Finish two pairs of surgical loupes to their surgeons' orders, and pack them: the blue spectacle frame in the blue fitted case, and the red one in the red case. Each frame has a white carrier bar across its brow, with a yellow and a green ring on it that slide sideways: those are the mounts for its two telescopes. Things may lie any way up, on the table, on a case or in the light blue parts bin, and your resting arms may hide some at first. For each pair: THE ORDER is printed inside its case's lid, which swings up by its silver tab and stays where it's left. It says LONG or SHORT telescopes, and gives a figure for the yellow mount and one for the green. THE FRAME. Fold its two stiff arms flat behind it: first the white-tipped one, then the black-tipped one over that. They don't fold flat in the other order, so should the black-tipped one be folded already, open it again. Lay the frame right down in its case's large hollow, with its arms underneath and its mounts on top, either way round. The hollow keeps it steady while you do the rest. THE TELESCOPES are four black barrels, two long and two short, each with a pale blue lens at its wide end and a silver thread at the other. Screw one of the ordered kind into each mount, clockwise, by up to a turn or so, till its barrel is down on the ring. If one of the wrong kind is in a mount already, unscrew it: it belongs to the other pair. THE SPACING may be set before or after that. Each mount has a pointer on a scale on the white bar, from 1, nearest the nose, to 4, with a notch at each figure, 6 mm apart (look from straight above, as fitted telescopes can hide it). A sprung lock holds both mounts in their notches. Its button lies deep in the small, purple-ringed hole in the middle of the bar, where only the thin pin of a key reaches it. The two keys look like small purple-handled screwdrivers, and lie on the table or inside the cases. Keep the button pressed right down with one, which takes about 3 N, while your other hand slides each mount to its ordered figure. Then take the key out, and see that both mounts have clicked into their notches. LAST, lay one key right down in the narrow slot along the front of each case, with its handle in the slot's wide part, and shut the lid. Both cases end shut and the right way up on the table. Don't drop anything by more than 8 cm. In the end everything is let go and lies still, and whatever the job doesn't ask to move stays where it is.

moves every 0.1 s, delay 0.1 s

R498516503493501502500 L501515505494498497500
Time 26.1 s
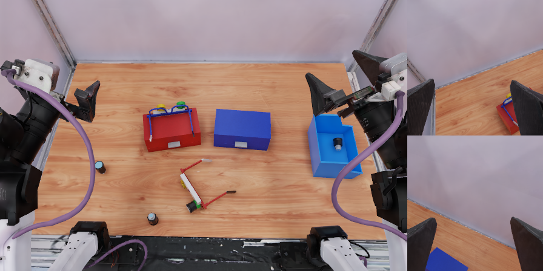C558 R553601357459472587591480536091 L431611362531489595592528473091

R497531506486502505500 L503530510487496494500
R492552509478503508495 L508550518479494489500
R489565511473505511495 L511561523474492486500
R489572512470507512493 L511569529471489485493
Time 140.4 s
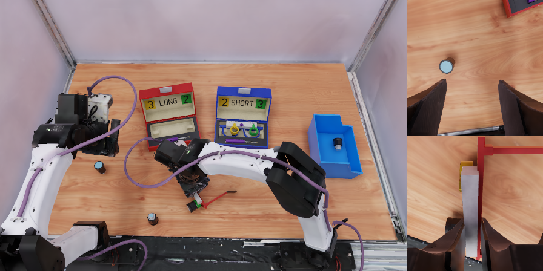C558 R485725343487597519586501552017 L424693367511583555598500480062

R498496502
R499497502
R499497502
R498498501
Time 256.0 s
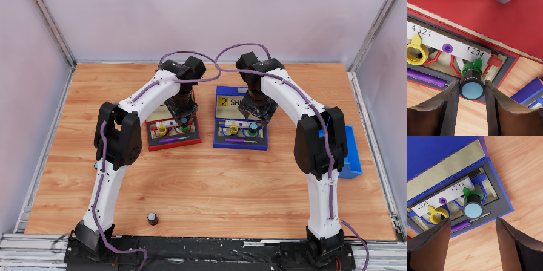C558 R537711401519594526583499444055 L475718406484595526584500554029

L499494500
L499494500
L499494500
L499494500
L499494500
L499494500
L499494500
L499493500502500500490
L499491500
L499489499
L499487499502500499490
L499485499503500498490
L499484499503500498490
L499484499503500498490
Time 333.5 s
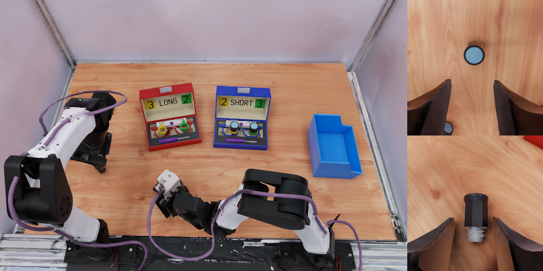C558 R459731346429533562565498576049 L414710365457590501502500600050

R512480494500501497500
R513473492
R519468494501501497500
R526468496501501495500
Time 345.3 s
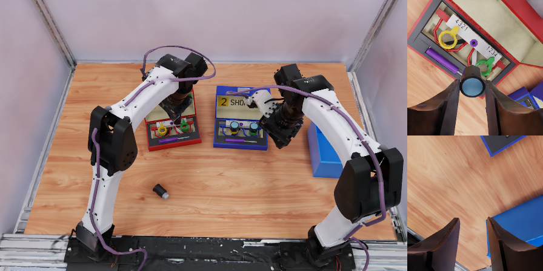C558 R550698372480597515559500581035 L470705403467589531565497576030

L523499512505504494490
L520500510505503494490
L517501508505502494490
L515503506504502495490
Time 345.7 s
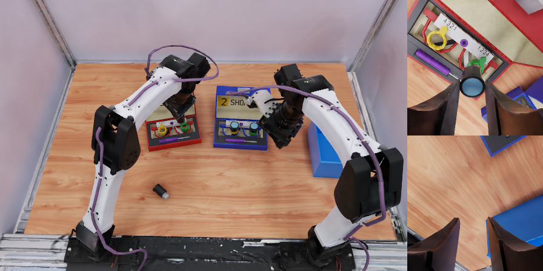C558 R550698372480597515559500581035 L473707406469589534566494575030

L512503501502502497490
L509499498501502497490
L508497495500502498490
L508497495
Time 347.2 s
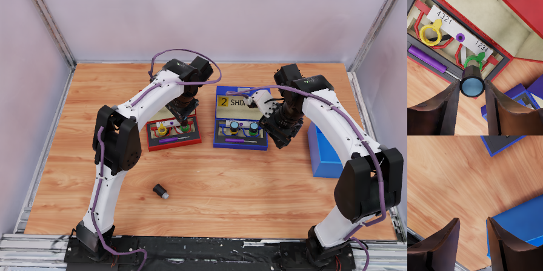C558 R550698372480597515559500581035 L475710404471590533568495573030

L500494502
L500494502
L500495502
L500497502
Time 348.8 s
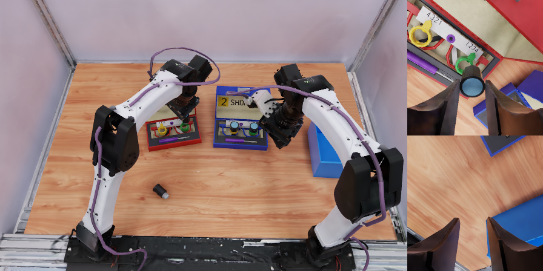C558 R550698372480597515559500581035 L476709406474589537567489573030

L494512494496501503490
L494514495496501503490
L495515496496500503490
L495518496495500504490
L495519496495500504490
L495519496495501504490
L495519496495501504490
L495519496495501504490
L495519496495500504490
L496519496495500504490
L496518496495500504490
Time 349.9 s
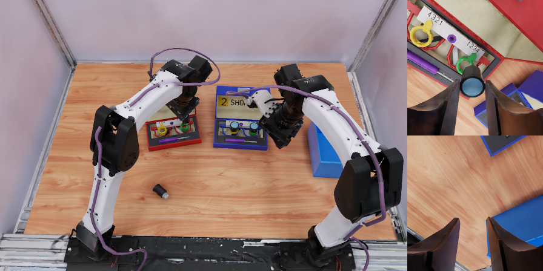C558 R550698372480597515559500581035 L476711406473589536567490574030

L496516496496500503490
L496509497497500502490
L496509497498500502490
L496509497498500502490
L496502496499500501490
L495495496500500500490
L495489495501500500490
L495483495502500499490
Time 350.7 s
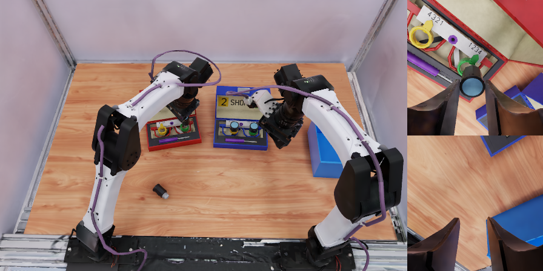C558 R550698372480597515559500581035 L476712406473589536567491574030

L495483495
L495483495
L496483496
L497483497503500499490
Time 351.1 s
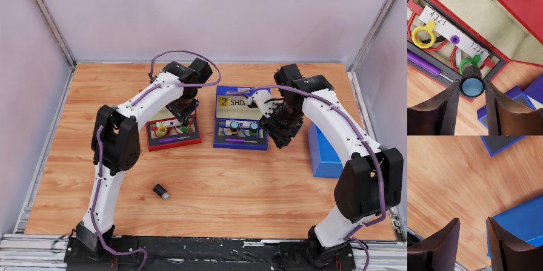C558 R550698372480597515559500581035 L475712405472589535567492574030

L497483497503500498490
L497482498503500498490
L498483499504500498490
L500487501503501498490
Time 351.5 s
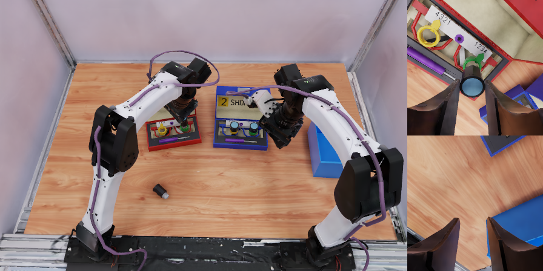C558 R550698372480597515559500581035 L475708404473589536567490574030

L500496501
L501503501
L501506501
L501506501
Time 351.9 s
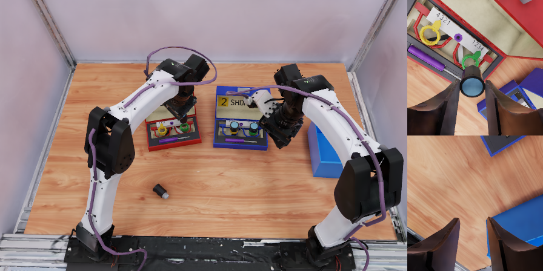C558 R550698372480597515559500581035 L475706404474589538567488573030

L501506501
L501505501
L502504502
L502504502
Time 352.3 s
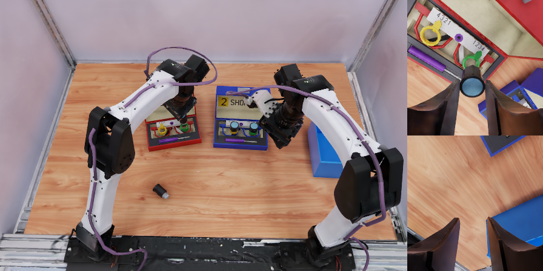C558 R550698372480597515559500581035 L475706404474589538567489573030

L501504501
L501504501
L501504500
L500504500
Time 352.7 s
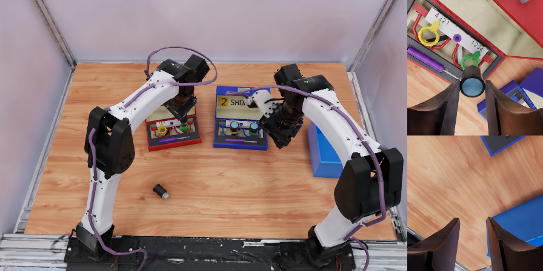C558 R550698372480597515559500581035 L475707405474589538567488573030

L500503500
hold
hold
hold
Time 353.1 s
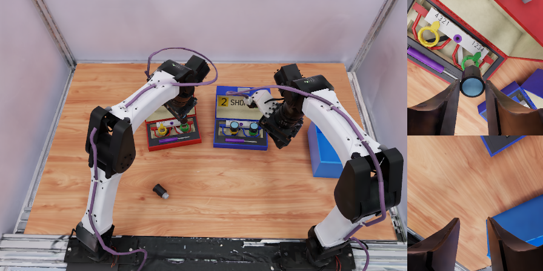C558 R550698372480597515559500581035 L475707405474589538567489573030

hold
L501502499499500501490
L502506499
L503508499498500501490
L504509498498500501490
L503505499
L503501499
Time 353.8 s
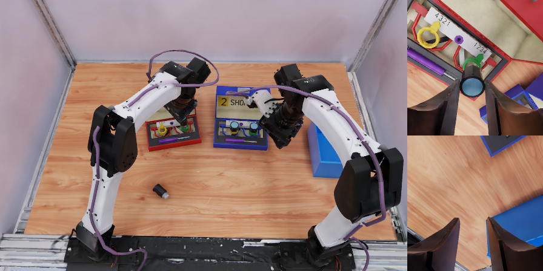C558 R550698372480597515559500581035 L475711404472589535568492573030

L503500500500500500490
L503502500
L503504500499500501490
L503505501
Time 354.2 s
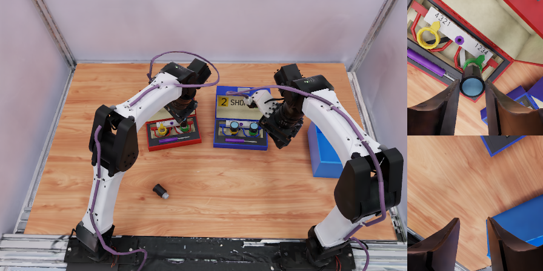C558 R550698372480597515559500581035 L475712404472589535568493573030

L503506501
L502504500499500501490
L502503500
L502503500
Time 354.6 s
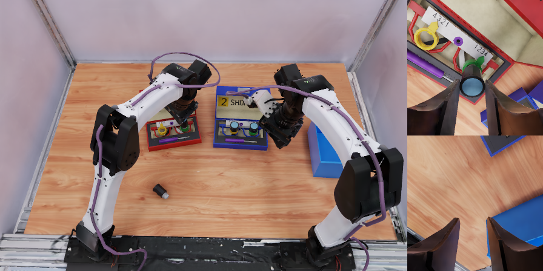C558 R550698372480597515559500581035 L475713405472590534568493573030

L502503500
L502503500
L502503500
L502503500
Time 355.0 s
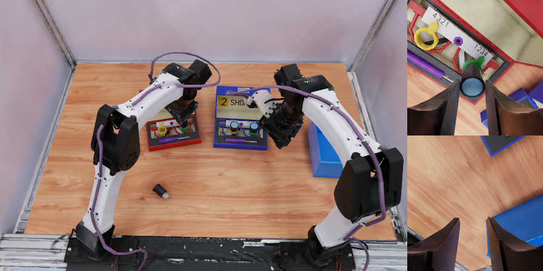C558 R550698372480597515559500581035 L475713405471590534568494573030

L501503500
L501503499
L501503499
L501503500
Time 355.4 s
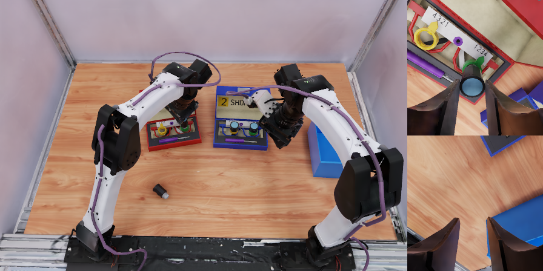C558 R550698372480597515559500581035 L475713405471590533568494573030

L502504501
L501504500
L501504500
L503502503502503499490
L506500507503507498490
L507500507503515498490
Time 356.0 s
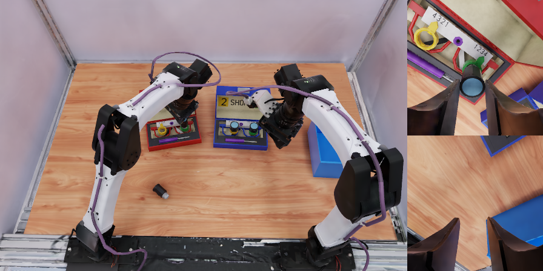C558 R550698372480597515559500581035 L475713405471590534569495572030

L508501506503521497490
L508499507504526496490
L509499507503529496490
L510498506503531496490
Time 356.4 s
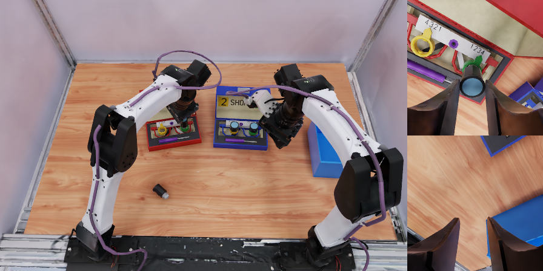C558 R550698372480597515559500581035 L475713405479589541584495554030

L510497506503532497490
L509497506503532496490
L510496506503533497490
L509496505503533496490
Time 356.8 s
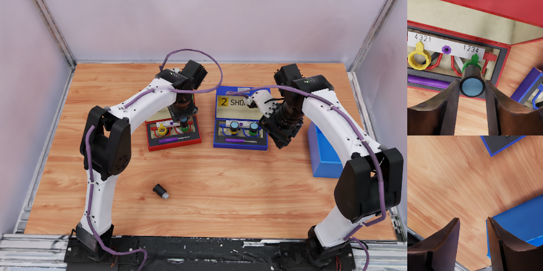C558 R550698372480597515559500581035 L476713406489589544595496532030

L509496505504533496490
L509495504504533496490
L509495504504533497490
L509494504504533497490
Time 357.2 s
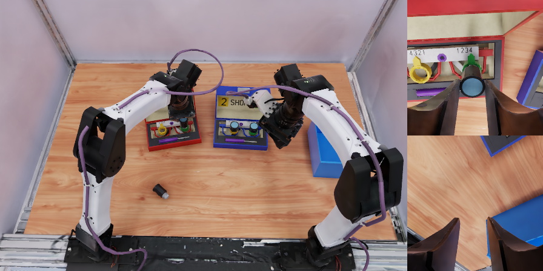C558 R550698372480597515559500581035 L476713406502589545600496505030

L509494504504533497490
L508494503504533496490
L508494503505533496490
L506495499503534497490
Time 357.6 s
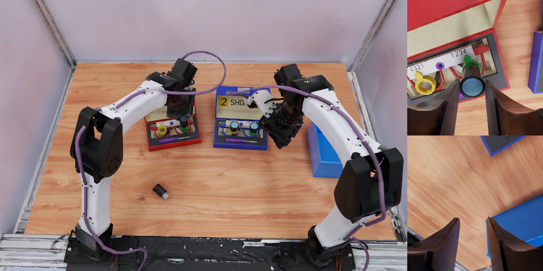C558 R550698372480597515559500581035 L477713406515589542596496473030

L504496495502534498490
L502497491500534499490
L501499488498532499490
L500500488498525499490
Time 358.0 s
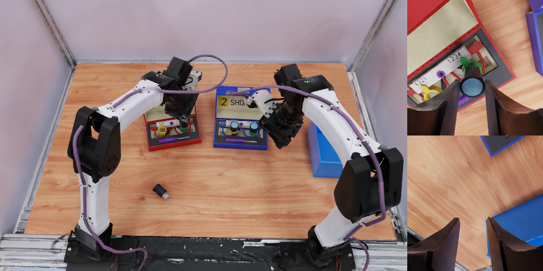C558 R550698372480597515559500581035 L478714406526589536585496448030

L500500488498526499490
L500501488497527499490
L500503488497530499490
L500503488497532499490
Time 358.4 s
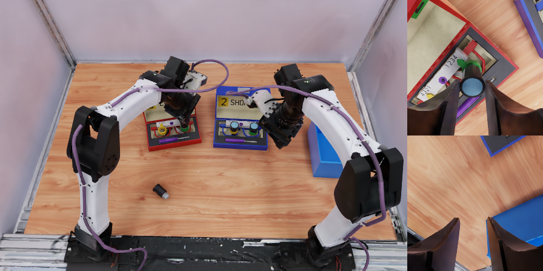C558 R550698372480597515559500581035 L478714405534589530571497430030

L500503488497533499490
L500503488497533499490
L500503487497533499490
L500503487497533499490
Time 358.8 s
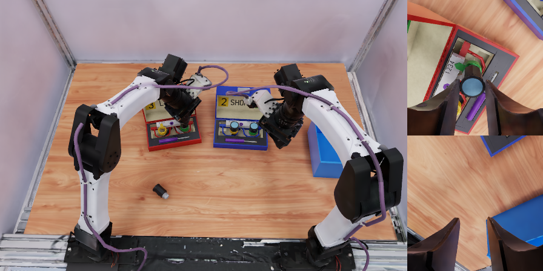C558 R550698372480597515559500581035 L478714405541589520549497413030

L500503487497534499490
L500502487496534499490
L499502487496534499490
L499502487497533498490
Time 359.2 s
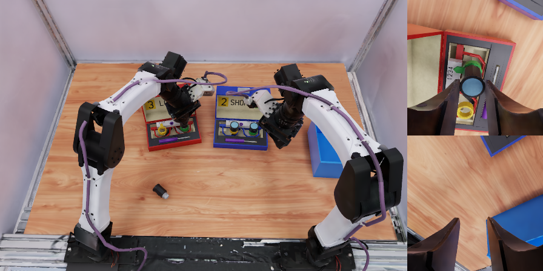C558 R550698372480597515559500581035 L479714404544590507522497403030

L499502487497533498490
L499501487497533498490
L498501487497532498490
L497501487497530498490
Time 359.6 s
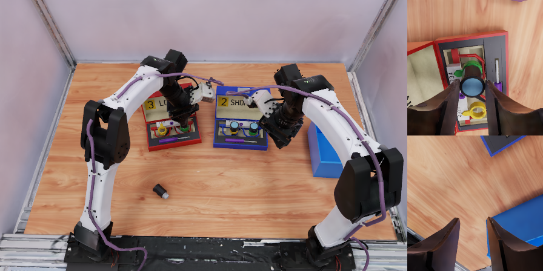C558 R550698372480597515559500581035 L479714404544590494494496400030

L498501491499522498490
L498501495500514498490
L498502499501508498490
L498501500500505498490
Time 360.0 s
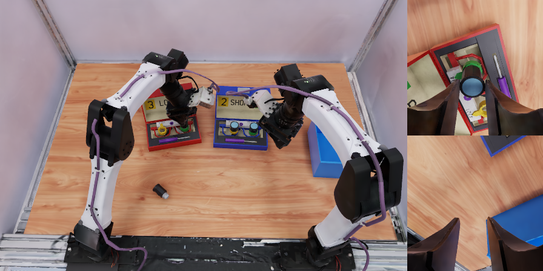C558 R550698372480597515559500581035 L479714403543590489481498402030

L498502500500503499490
L498502500
L498502500
L498501500
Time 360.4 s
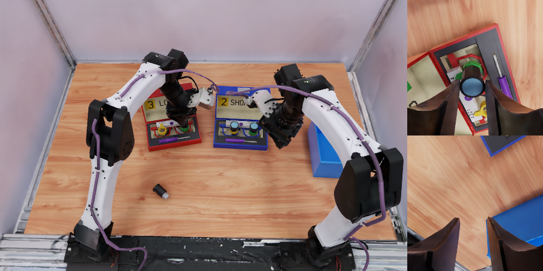C558 R550698372480597515559500581035 L479714403543590489480498402030

L498502500
L498502500
L500500500500500500490
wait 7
L500500500500500500528
L500500500500500500528
L500499500500500500523
L502494500
